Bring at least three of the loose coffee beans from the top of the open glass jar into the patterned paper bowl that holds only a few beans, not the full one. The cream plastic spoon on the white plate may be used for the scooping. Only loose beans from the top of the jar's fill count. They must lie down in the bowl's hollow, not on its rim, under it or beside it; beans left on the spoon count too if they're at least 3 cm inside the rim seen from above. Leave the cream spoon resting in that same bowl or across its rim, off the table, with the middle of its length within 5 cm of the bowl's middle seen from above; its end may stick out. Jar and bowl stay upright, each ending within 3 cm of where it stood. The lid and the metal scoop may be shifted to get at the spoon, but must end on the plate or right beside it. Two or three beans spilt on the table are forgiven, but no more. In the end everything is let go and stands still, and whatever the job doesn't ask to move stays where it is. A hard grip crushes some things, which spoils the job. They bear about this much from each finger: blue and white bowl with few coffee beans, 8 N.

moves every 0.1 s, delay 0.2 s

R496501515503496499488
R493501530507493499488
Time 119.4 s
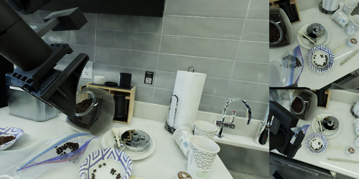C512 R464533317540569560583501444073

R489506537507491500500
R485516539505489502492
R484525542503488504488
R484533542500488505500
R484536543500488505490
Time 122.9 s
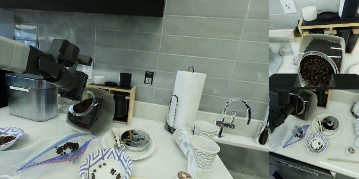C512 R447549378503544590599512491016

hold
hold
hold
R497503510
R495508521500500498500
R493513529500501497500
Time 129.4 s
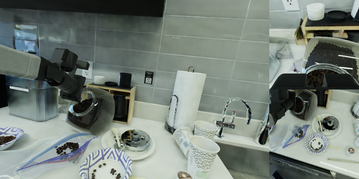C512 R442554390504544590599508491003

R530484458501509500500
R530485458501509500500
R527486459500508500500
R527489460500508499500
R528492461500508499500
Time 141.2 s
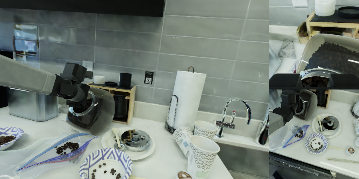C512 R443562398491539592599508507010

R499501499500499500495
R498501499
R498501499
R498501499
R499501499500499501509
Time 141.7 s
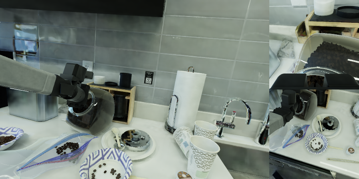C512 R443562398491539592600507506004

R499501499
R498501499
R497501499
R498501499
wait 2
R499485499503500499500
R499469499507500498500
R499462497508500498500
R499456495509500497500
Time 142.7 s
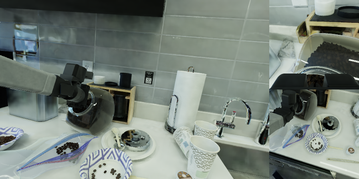C512 R443563398491538592599508507004

R498451489509500497500
R497446483510501497500
R495446477509501497500
R495447474509501498500
R496450478509501498500
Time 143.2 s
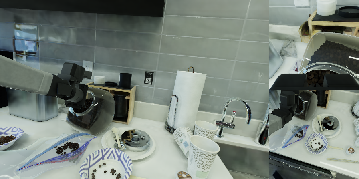C512 R441561393490538592599508508004

R497454483508501498500
R510462480506505498500
R521468472503508498500
R530472466501511499500
R528468475503510498500
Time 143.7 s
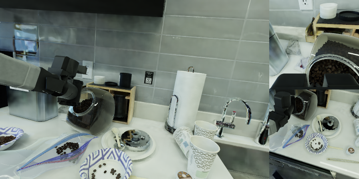C512 R439557386490538592599508508004

R530469476503511497500
R530472473502512498500
R534476467501513498500
R529473475503512497500
R530476475502512497500
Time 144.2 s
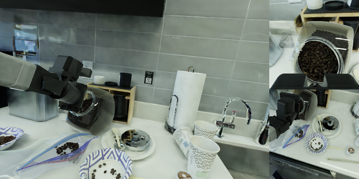C512 R449559375498545589599510497004

R530480473501512497500
R534483468500513498500
R528478476502511497500
R528478476502511496500
R529481474502511496500
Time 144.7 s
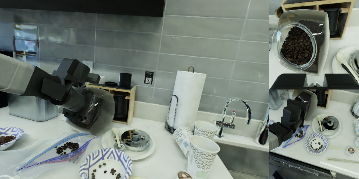C512 R459563365506551586598511486004

R534485468500513497500
R528481476501510496500
R528481477501510496500
R529482475501510495500
R534486468500512495500
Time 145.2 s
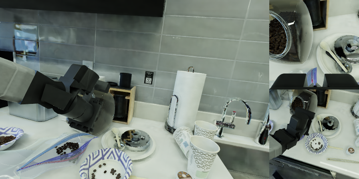C512 R468568355515557581596512474004

R527483475501510495500
R527484476500510495500
R528484475500510494500
R533487471499511494500
R533495470498512494500
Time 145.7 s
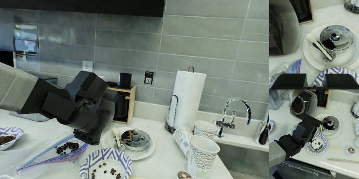C512 R476572347521561576593512465004

R531501473497512494500
R522496483499509494500
R520498489500508494500
R520504491500508494500
R518510490499508495500
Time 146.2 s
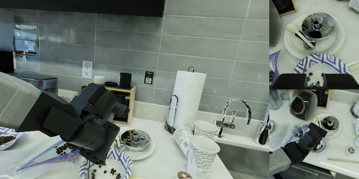C512 R485579337529566570588510454004

R516514490498507496500
R513507493498506496500
R512497496499505496500
R513489498501504495514
R513487499502504495511
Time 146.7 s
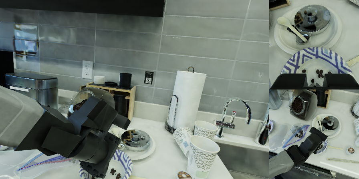C512 R486586334531568567587509451004

R512487499502504495500
R512488499501504496500
R510489499501503496500
R508489500501502497500
R506489502502501497500
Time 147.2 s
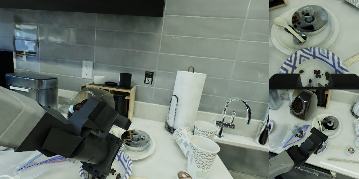C512 R488586334534567566586507449013

R499470507504498497500
R494452512505496498500
R487437520508493497500
R485426529512492494500
R474436534513489495500
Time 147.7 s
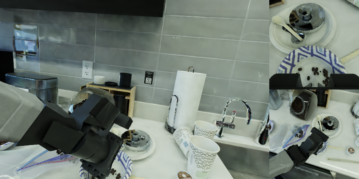C512 R488580333534569564585506448013

R465452535511488498500
R462464534510488500500
R461468533509488501500
R461465534510488501500
R462461535512489500500
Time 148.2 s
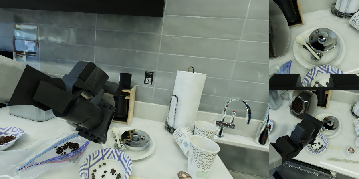C512 R480566343530560574591506458013

R471468526510491501500
R470468525510491501500
R469465527510491501500
R462461533511489500500
R469467527510491501500
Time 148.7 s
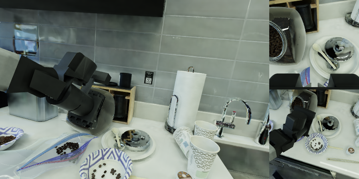C512 R470560352523555581594508468013

R469471526509491501500
R468474527508491502500
R463470532510489501500
R470477527508491502500
R471491526504491503500
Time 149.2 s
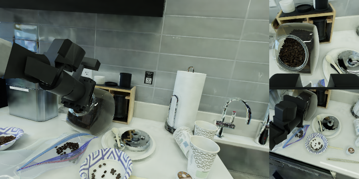C512 R460549362516546588597508478013

R473501527501491504500
R471503529501491504500
R476501522501492503500
R481502518501494503500
R484503517501495503500
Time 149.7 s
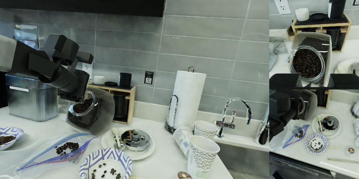C512 R452547371508542590599509487013

R484505517500495503500
R484507516500495503500
R485506515500495503500
R485504514500495503500
R485503514500495503500
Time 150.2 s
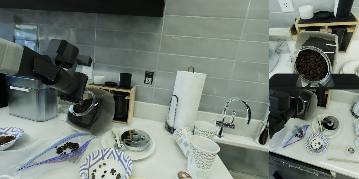C512 R450549374506543590599509489013

R485503514500495503500
R485503512500495503500
R486503510500496503500
R487501508500496503500
R488500508500496503500
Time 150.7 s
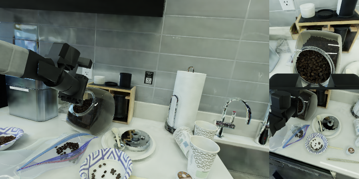C512 R449551376505544590599509490013

R488500508500496503500
R488500508500496503500
R489502505500497503500
R492502503500498502500
R497501501
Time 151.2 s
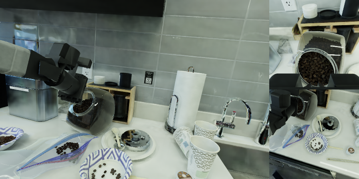C512 R447551378502544590599511493013

hold
hold
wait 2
R501504511500504500500
R501509522501507499500
R501513530501511499500
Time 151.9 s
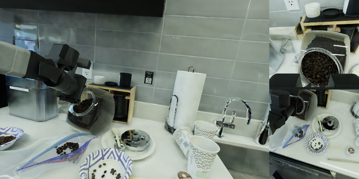C512 R445551379500544590599512494013

R503516530500513499500
R506509519500512499500
R510505517501511498500
R511502517502510498500
R509501516502508498500
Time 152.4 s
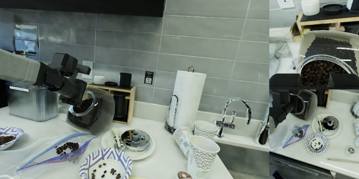C512 R443558389507544589598512486013

R507506513500506498500
R506507511499504499500
R506505508500503499500
R505505504499503499500
R505507502499503499500
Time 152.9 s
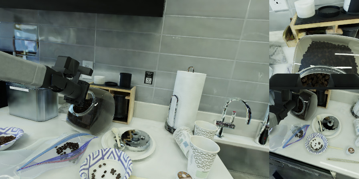C512 R445559395512543590598511481013

R504505502
R504507501
R504507501499502499500
R503509501
R503511501498502499500
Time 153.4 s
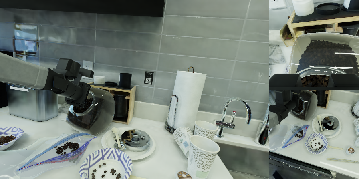C512 R446561396513544589597511481013

R503509501
R503507500
R503503500
R503503500
R503503500
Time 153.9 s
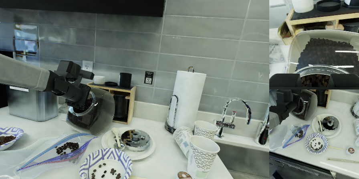C512 R446563396513545589597511480013

R503503500
R503503500
R503503500
R503503500
R502503500
R502503500
R501503500
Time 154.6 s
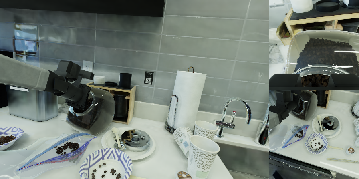C512 R446563396514545588597511479013

R501503500
R501504500499500500495
R501505500499500500495
R500504499499500500495
R501504499499500500495
R500504499499500500495
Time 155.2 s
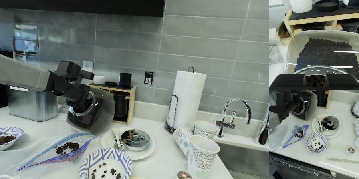C512 R446563397515544588597510479006

R501504499499500500495
R501504499499500500495
R501504499499500500495
R501504499499500500509
R500504499
R501503499
R500503499
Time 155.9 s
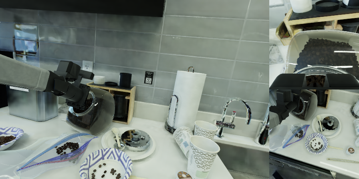C512 R446563397515544588597510479005

R500503499
R500503499
R500503499
R500503499
R500503499
R500503499
R500503499
R499486500503500500500
R499469500507500499500
R499462498508500498500
R499456496510500498500
R499451493510500498500
R498446488511500498500
R496446481510499498500
R495445477509499498500
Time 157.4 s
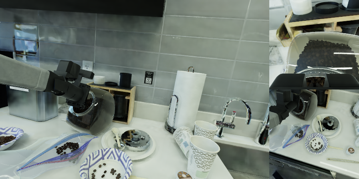C512 R446562397515543589597510479005

R493448476508499498500
R493454475507499499500
R502464467504499498500
R511472460502499498500
R518475456500499497500
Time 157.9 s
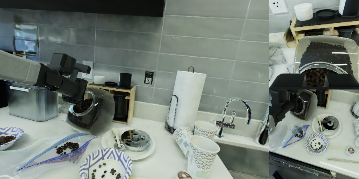C512 R445556391515541590597510479005

R524475456500499497500
R523475457501498496500
R519476459502497496500
R524483457500498496500
R534491456498500495500
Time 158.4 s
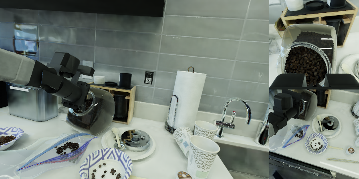C512 R452557376514547587598508479006

R532493462499499496500
R523490466500496496500
R519486467501495496500
R520484468502495495500
R521484468502495495500
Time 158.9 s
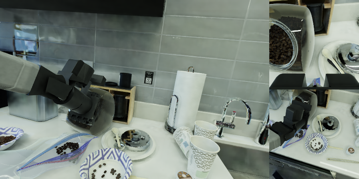C512 R467565363520556581596504474006

R521486468502495495500
R521488468501495496500
R521489469501495496500
R521490470501495495500
R518491474501495495500
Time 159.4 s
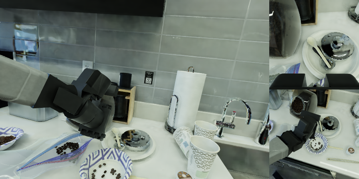C512 R479571350520561577596501474006

R514500477500495495500
R512508480500495496500
R509515483500495496500
R508518487500496497500
R503518491500496498500
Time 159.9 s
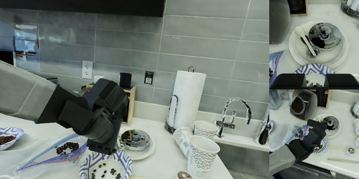C512 R489577340522564574597496475006

R500516494501497499500
R498505497502497499500
R498497498503497499500
R498490500503497498514
R498489500504498498514
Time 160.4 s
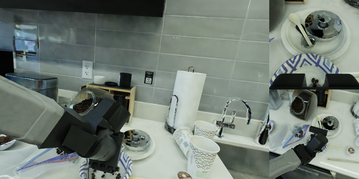C512 R491586337521566572597495476006

R498489500504498499507
R498490500503498499500
R498489499503499499500
R498489500503499499500
R499489500
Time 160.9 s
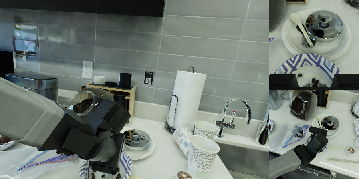C512 R491586337520565573597495478019

R500472504502495496500
R500458507502490494500
R503447512502485492500
R508436520505483489500
R508443527505481487500
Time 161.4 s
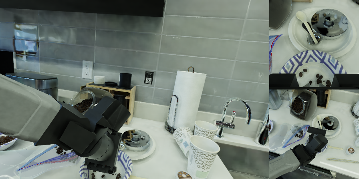C512 R487582336513568572599497486019

R505456532504479487500
R502475538502477488500
R500493544500476490500
R495508546499477492500
R494511546499480493500
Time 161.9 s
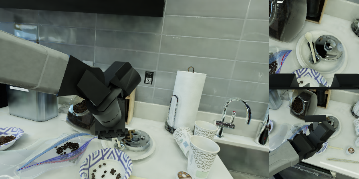C512 R490564345503563577598483509019

R496507533500486494500
R498506531500491496500
R499507528500495497500
R499510530500496498500
R497511523
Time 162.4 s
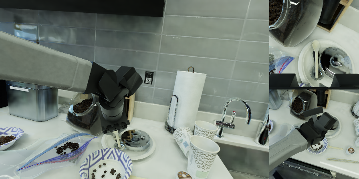C512 R489566356494563577594478526019

R499510521
R501508520
R502507521
R501509521
R501510520
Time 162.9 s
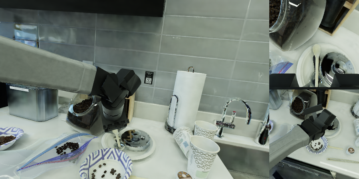C512 R488568361492564577593478528019

R501510519
R501510518
R502509516
R502508513
R502507511
